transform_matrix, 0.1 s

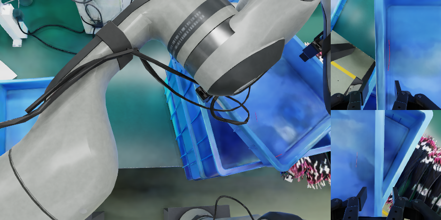R 459 -477 584, 0 0 -100, 59 -81 0, 48. L 357 -220 581, 0 0 -100, 59 -81 0, 48. Camera 142 -46 1167, 28 -10 -96, -4 -100 9
right matrix: 0.807 0.591 -0.002 0.459 0.591 -0.807 0.000 -0.477 -0.001 -0.001 -1.000 0.584; gripper: 0.048
left matrix: 0.810 0.587 0.000 0.357 0.587 -0.810 0.002 -0.220 0.002 -0.002 -1.000 0.581; gripper: 0.048

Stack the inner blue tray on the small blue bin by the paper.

right matrix: 0.808 0.589 0.003 0.458 0.589 -0.808 0.004 -0.476 0.005 -0.001 -1.000 0.577
left matrix: 0.809 0.588 0.001 0.356 0.588 -0.809 0.000 -0.219 0.001 0.001 -1.000 0.575
